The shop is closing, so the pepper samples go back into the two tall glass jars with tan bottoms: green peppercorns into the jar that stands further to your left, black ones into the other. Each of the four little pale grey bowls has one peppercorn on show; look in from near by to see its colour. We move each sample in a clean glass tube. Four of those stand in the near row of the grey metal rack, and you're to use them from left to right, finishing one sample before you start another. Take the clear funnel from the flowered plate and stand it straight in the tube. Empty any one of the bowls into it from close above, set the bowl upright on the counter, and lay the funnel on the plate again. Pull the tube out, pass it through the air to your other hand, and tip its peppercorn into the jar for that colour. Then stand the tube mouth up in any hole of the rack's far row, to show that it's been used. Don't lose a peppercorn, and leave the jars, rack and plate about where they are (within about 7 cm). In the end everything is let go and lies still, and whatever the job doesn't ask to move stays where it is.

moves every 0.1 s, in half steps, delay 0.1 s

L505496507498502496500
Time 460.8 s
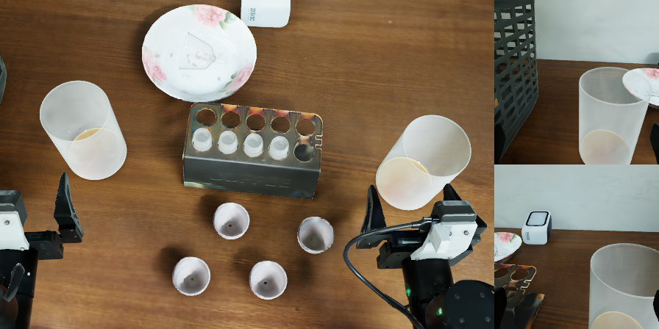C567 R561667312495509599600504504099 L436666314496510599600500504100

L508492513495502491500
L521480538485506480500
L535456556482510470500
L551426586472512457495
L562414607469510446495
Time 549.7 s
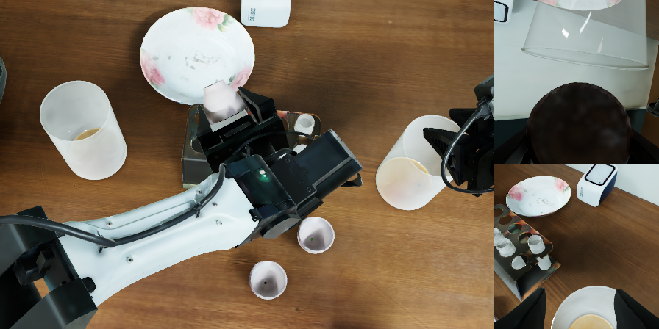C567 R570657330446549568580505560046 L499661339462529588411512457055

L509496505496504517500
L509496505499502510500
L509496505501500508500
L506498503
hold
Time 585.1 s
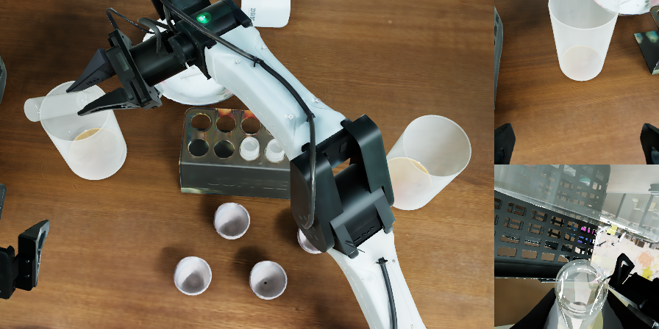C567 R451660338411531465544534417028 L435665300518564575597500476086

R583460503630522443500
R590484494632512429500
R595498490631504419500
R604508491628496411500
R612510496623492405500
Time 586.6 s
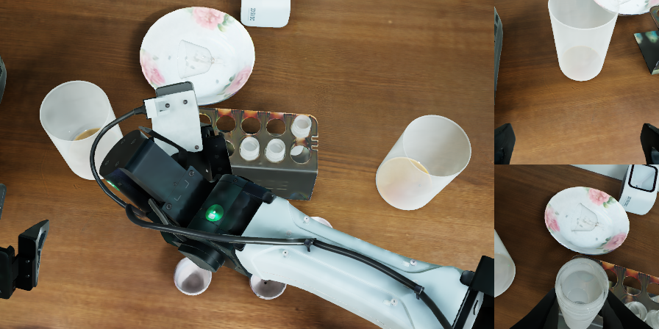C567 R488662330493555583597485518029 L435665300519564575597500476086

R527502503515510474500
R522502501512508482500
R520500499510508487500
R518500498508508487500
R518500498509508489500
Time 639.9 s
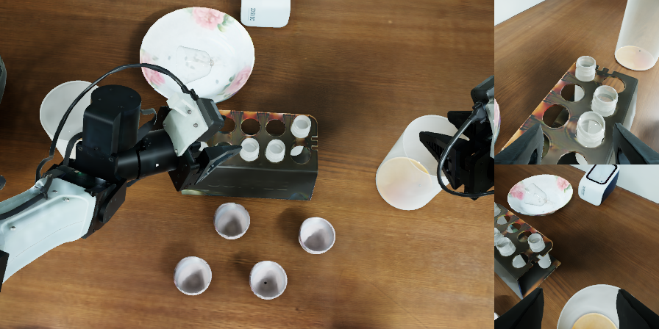C567 R568657329446550568580504560049 L504678334584538539542498409047

L503510492
L501504496
L502502498
hold
hold
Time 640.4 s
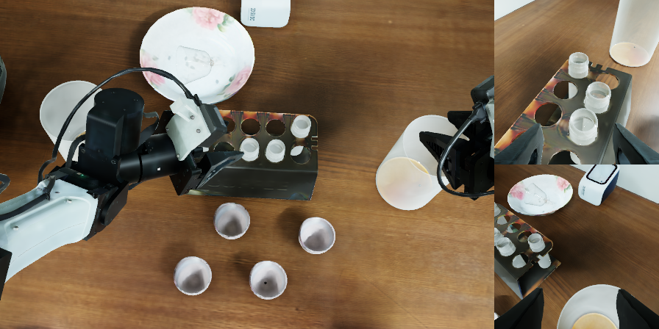C567 R568657329446550568580504560049 L504679333585539537540498408047

hold
hold
L505500505502498500500
L509500509
L518510512
L520514516
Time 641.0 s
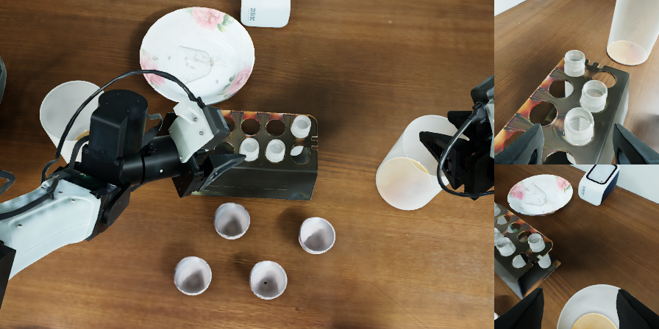C567 R568657329446550568580504560049 L506680332585539535539498408047

L518514518504494499500
L515512520502492500500
L510508519502492500500
L509508519500492500500
L509504519500492500500
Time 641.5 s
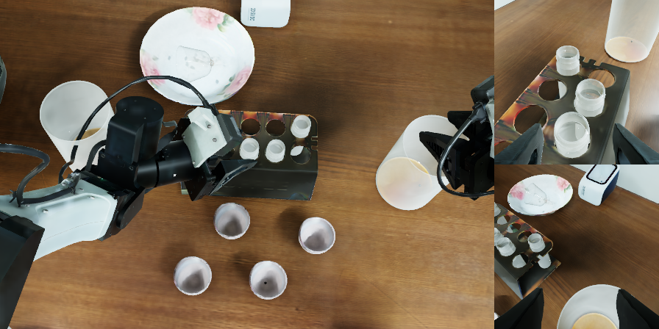C567 R568657329446550568580504560049 L510685332585539534537499407047

L507502519502492500500
L507498519502492500500
L507498519502492500500
L505494520502492498491
L503490520502492498491
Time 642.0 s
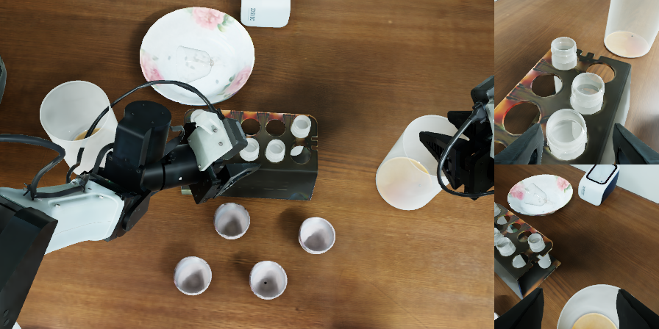C567 R568657329446550568580504560049 L511688332585541534537498407045

L501488520502492498500
L500488518502494498500
L500488518502494498500
L500488518502494498500
L500488516
L502488516
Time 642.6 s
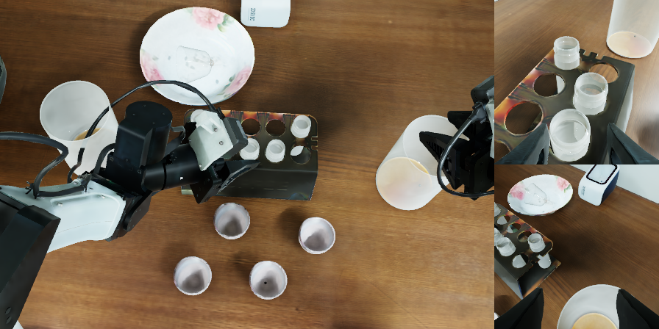C567 R568657329446550568580504560049 L511688333584541535539498408039

L502488512
L501492508
L499496504
hold
hold
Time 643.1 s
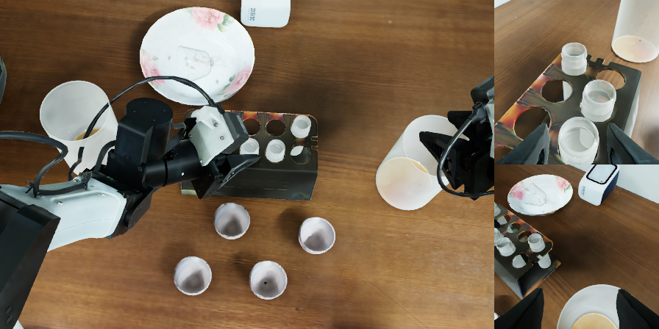C567 R568657329446550568580504560049 L511687334584540537541499409039

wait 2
L500500500500500500495
L500500500500500500495
L500500500500500500492
L500500500500500500492
L500500500500500500492
L500500500500500500492
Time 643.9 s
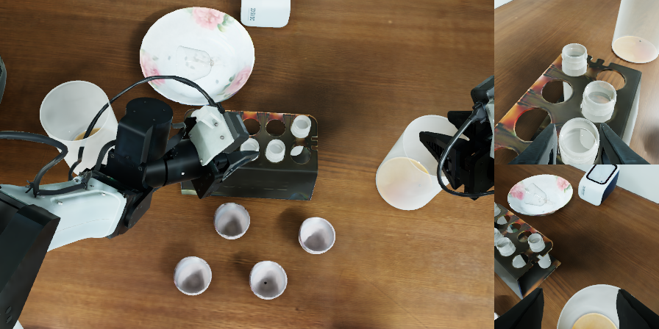C567 R568657329446550568580504560049 L511687334584540537541499409027

L500500500500500500493
L500500500500500500495
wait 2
L502490504502500500506
L505480507504500498500
L503466508
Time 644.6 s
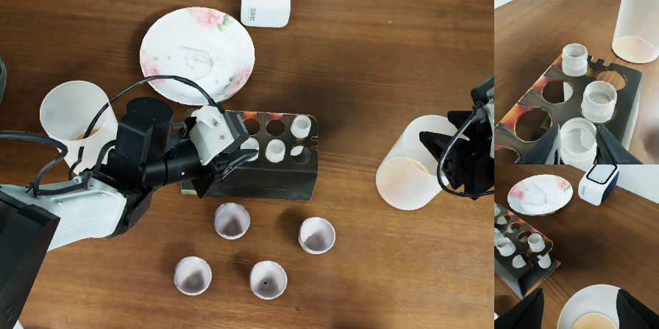C567 R568657329446550568580504560049 L511687335584540537541499409023

L503454508
L503434506506500497500
L502416504508500497500
R490500501502492498500 L502402504511500494500
R482502502501486496500 L502400504511500494500
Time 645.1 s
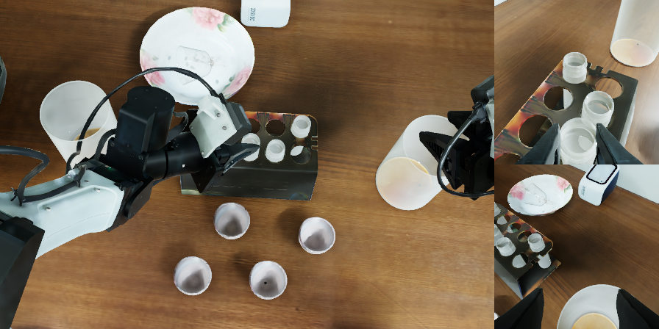C567 R568657329446550568580504560049 L511682335583542535540497409023

R449504511503464492500 L502402502509500495500
R418504521505442489500 L502402502509500495500
R383504529510418487500 L502398498509504495500
R361504534517402488500 L503396496509506495500
R349504534521394491500 L503402492511516494500
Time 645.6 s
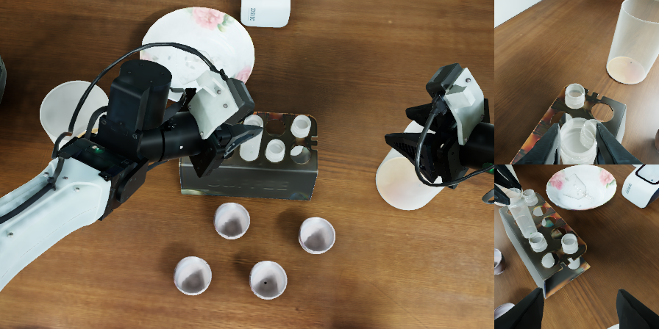C567 R554660330429555545558508581049 L512668335583543535540496409023

R347504534526394497500 L504410487511528494500
R364502528527406503500 L504428485511538493500
R378502520525418507500 L500438488513544492500
R415498513521442509500 L500462488509540495500
R441498510517462510500 L501482490505534495500
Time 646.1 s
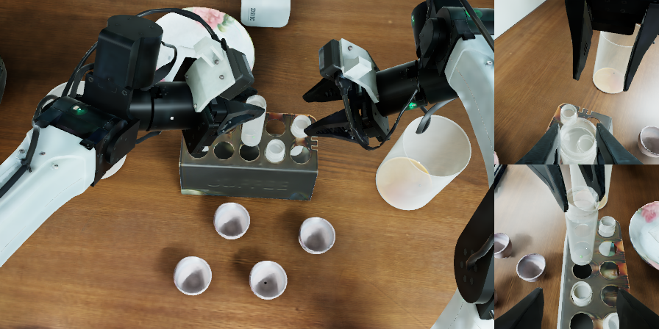C567 R526662334416554495499507600049 L512656335588542523527496404023

R471496508513480506500 L503488490505524495500
R483496506509488505500 L503486492507516493500
R488498504505492505500 L503484490505512493500
R488500502502494504500 L501486492503508496500
R490502501502496504500 L501488494503508496500
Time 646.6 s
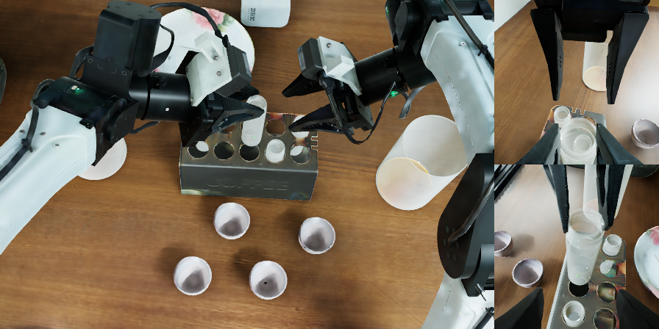C567 R522661335416553489487501599049 L512655335590542515518497402023

R490502501 L499488494503506496500
R490502501 L499492494501506496500
R494502503 L499494496
L500496498
hold
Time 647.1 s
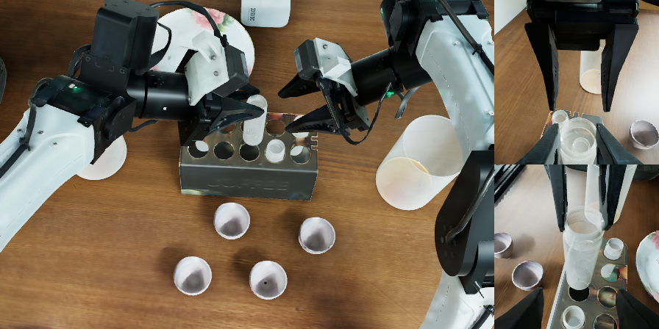C567 R520662335416552487485501599049 L512654334591540513515498401023

hold
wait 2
R494502497496500501500
R489504493492502499500
R477504491492502499500
R470504490492502499500
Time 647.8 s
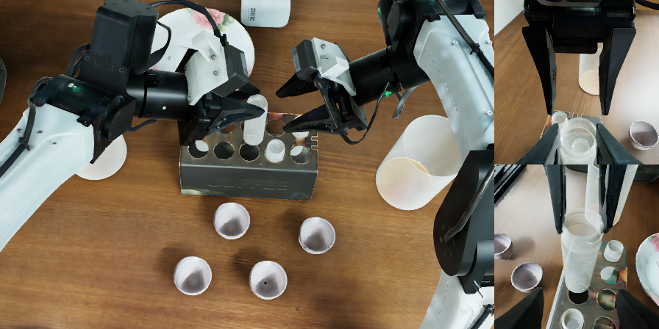C567 R519662336415552487485500599049 L512653334591539513515498401023

R470504486490502499500
R482504482488504500500
R486502484488504500500
R488498483492504499500
R484494484494504499500
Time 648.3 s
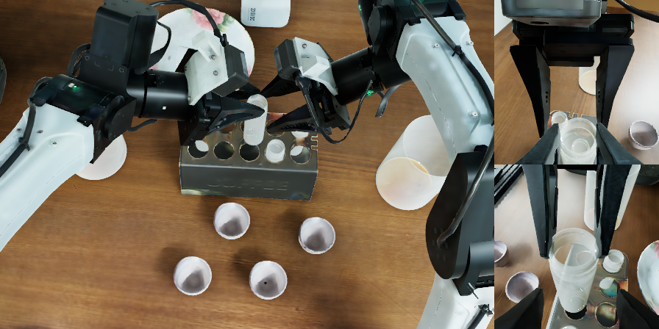C567 R514663336415552486484501599049 L512653334591539513515498401023

R484494482494502499500
R490490481494502499500
R494488485498502500500
R494486489
R496486486500502500490
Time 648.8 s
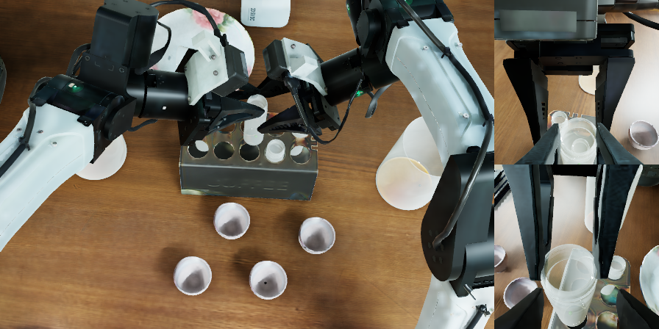C567 R511663336416551485484502599049 L512654334591539513515498401023

R498486484500502500490
R500486484500502500495
R502486486
R502486486 L502502498
R502488486
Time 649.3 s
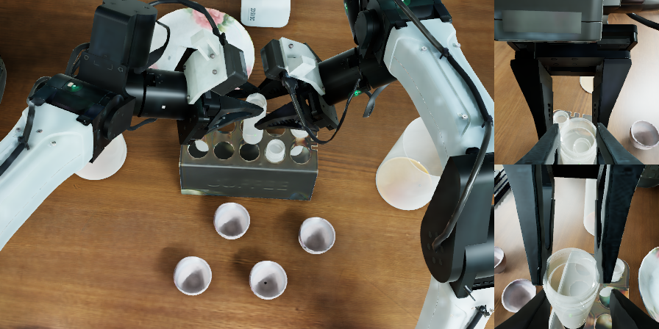C567 R510663336415551486484502599040 L512653335591539513515498401023

R502490488 L502502498
R501494492
hold
hold
hold
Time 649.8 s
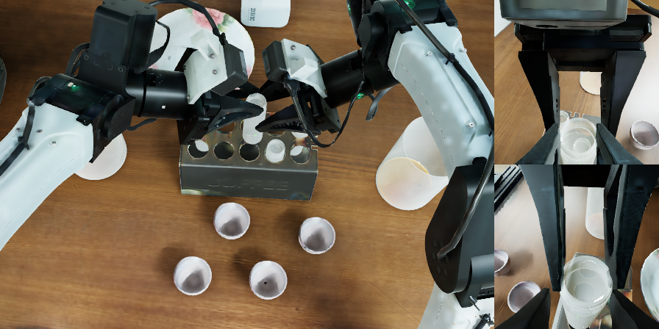C567 R511661334415551486485502599040 L512653335591539513515498401023

R500502500500500500495
R500500500500500500495
R500500500500500500492
R500500500500500500492
R500500500500500500492
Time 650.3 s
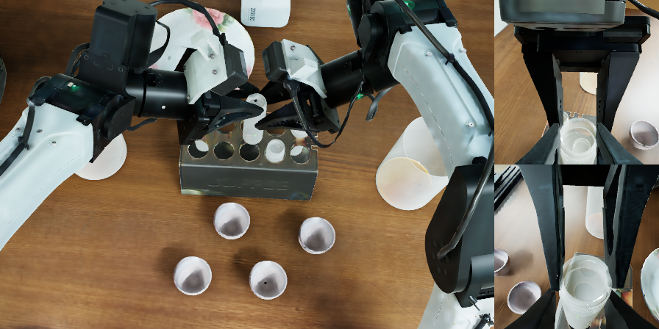C567 R511661334415551487485502599031 L512653334591539513515498401023

R500500498500500500492
R500500498500500500495
R500500498500500500495
R500500498500500500506
hold
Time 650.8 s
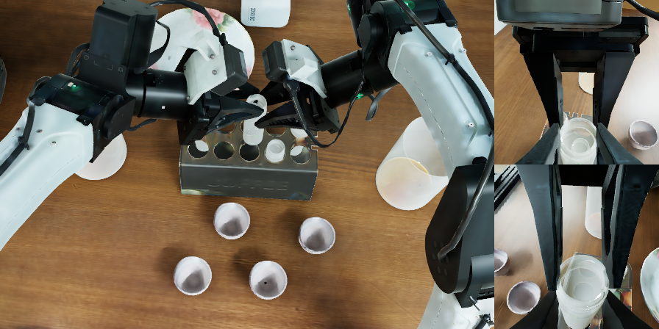C567 R511661334415551487485502599029 L512653334591539512515497401023

hold
hold
L500502500502498502524
L500502500502498502524
L498504498500498502513
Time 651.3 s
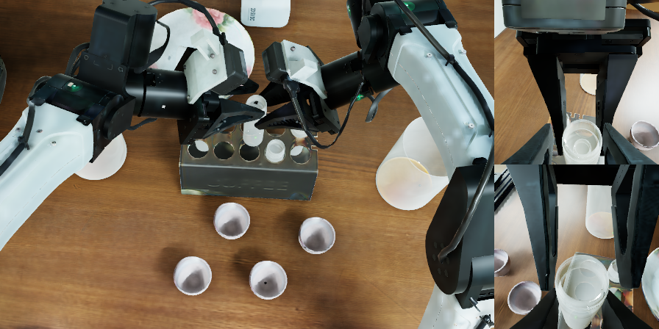C567 R511662334415551487486502599029 L512653335591539513515498401039

R501498504 L498502498
R501498504 L499502496
R501496504 L499502496
R501498504 L493492495
R501498504 L487484496502502498500
R501498504 L465474492502496500500
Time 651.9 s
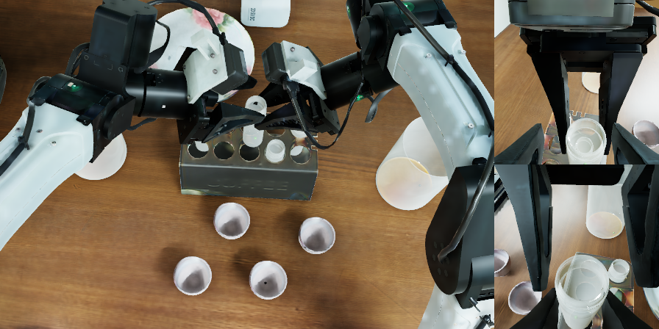C567 R511662334415551486485502599029 L511654335590540514516498401046

R501498504 L442462489502492504500
R501496504 L408458476499478510509
R501496504 L389460466500468514509
R490496503494502503500 L369482452497454523512
R480494503488504504500 L356506446491444527508
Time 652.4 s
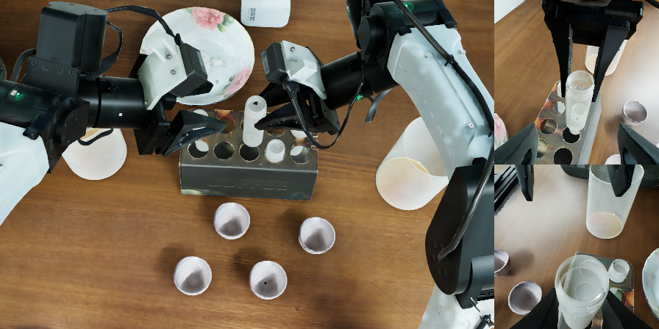C567 R511662334415551487485502599029 L496650330585548523530492405056

R445490499471508508500 L351530441486438532510
R413488497453512514500 L349540439482434533507
R378486496430514517500 L351548437478430533510
R362488494408516520500 L350552435476426533507
R352494493391510514500 L352554434474424534510
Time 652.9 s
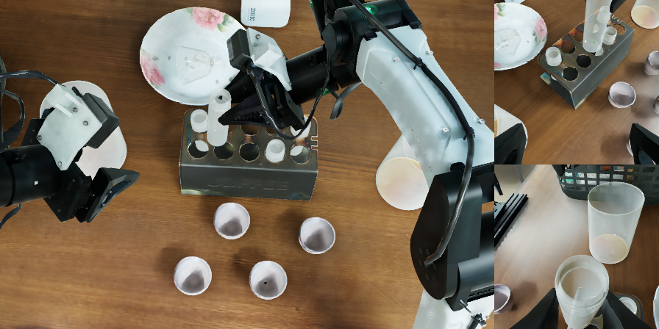C567 R495658334411543482487514598029 L466656314558568545568491427072

R353496487376506510500 L352554434472424534507
R353500489377498502500 L370546442474430530509
R359504486374490492500 L387540450475438525506
R378514490379488481500 L421528464482456518505
R394524492383488471500 L446520475487470512500
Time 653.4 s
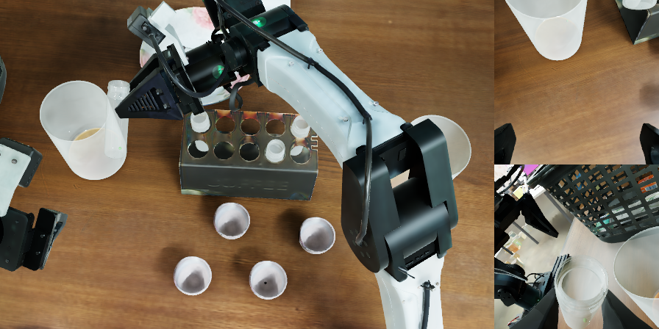C567 R464656333410519461483566573029 L440664302521584550594497466086

R431528495378498457500 L472512483493484507500
R456530500374504446500 L487508490494490503500
R482528502355510426500 L495506491496494501500
R491536507346512417500 L497506492
R490532515346514415500 L497506494
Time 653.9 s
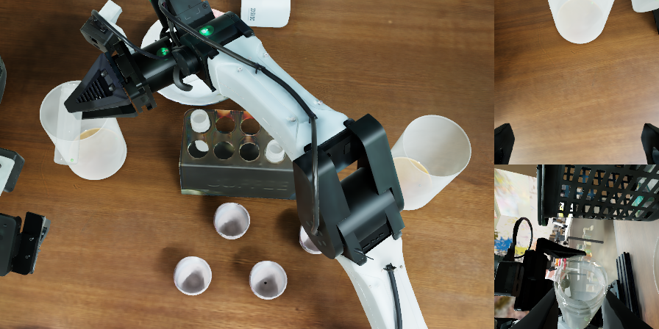C567 R451656332413510452506599511029 L435665300513586549597500474087

R490524519346516413500 L499504494
R489514524350516417500 L499504494
R489514526352516418500 L499502496
R491518525372514430500
R493524525391510439500
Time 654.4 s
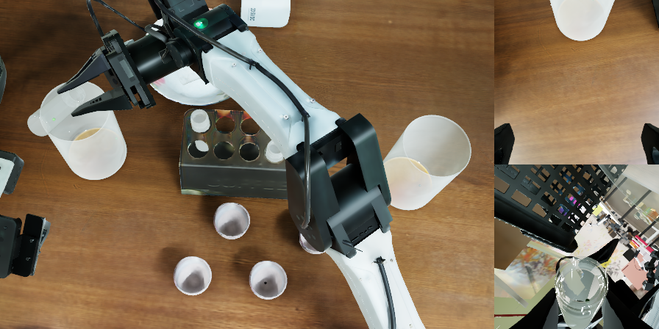C567 R449655336413510452544560433029 L435666299512587548597500475087

R497526521426508459500
R498528516456504475500
R502528514474504485500
R502528514485502492500
R502530512489502493500
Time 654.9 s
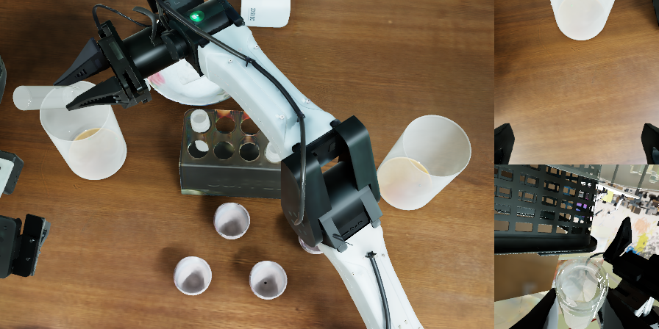C567 R448655337413510451550523416029 L435666299512587548597500476087

R502530512491502495500
R501528510491502495500
R501518506
R502510504
R504508501
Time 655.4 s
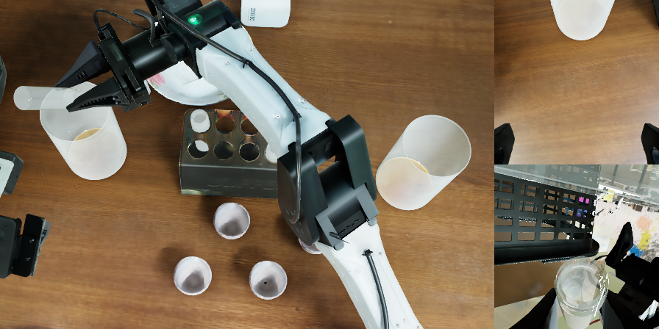C567 R447657338413510451550519415029 L435666299512587548597500476087

R504510501
R504508501
hold
hold
hold
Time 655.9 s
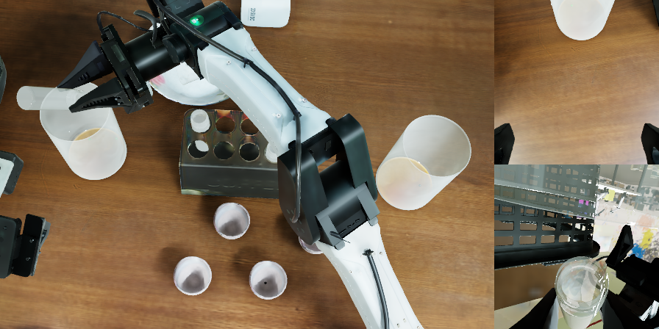C567 R448659338413510451550517415029 L435666299512587548597500476087

hold
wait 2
R500498502510502501500
R502498504520506497500
R511494507541516491500
R520484514560524484500
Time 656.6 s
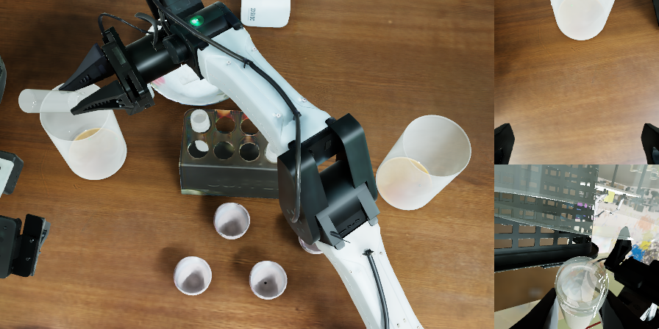C567 R448661338413512452549517415029 L435666299512587548597500476087

R542460513589530474500
R558432513613530469500
R578424508630524459500
R592436506639520450500
R605464501639514436500
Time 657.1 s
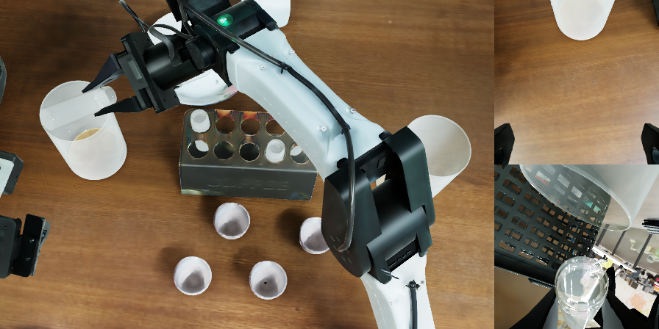C567 R459657337413546481543550425029 L435666299512587548597500476087

R610482496638506426500
R612490492632498416500
R620488495629492409500
R623488498624488401500
R625488502622486396500
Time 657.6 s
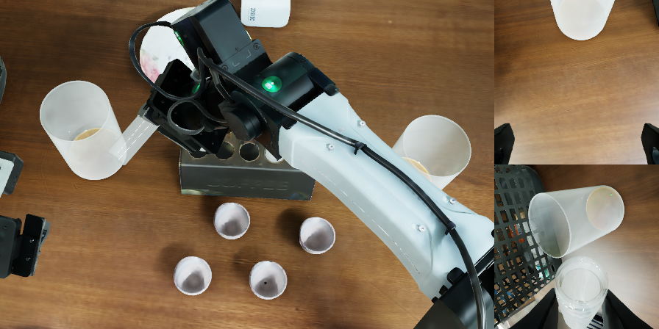C567 R478656329441576528572565475029 L435666299512587548597500476087

R618492507613488393500
R614494509606490387500
R601496517597496391500
R589494519587500394500
R573490521571506410500
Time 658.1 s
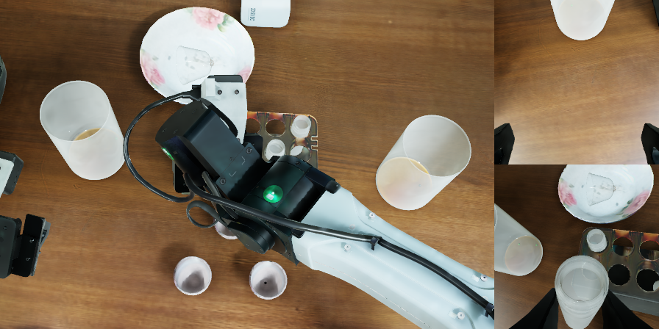C567 R493663326478569569598514517029 L435666299512587548597500476087

R559484517557508424500
R542476515542510448500
R530482510528510464500
R523484505519510477500
R517484504514508484500
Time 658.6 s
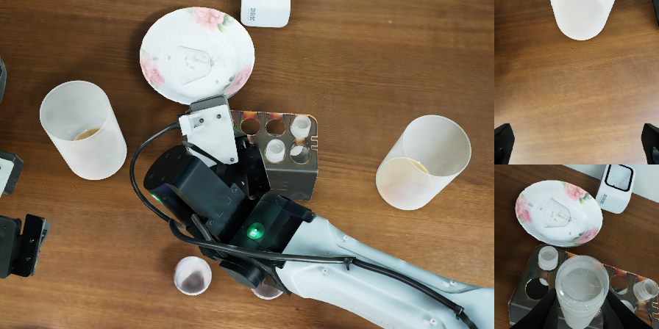C567 R499664328498553585596477517029 L435666299512587548597500476087

R512484502513508488500
R510482501511508491500
R510484501511508493500
R508482501511506493500
R508484501509506495500
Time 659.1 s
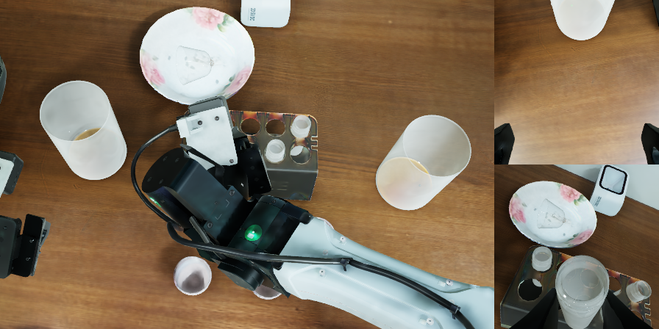C567 R500664328500551586595473516029 L435666299512587548597500476087

R508488503507506495500
R506490503506504497500
R502494502
hold
hold
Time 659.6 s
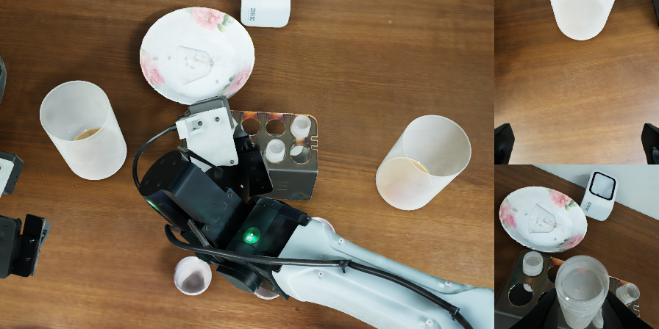C567 R501662329504547588595470512029 L435666299512587548597500476087

hold
hold
R497502508
R496504517
R495510541498498498500
R494512561
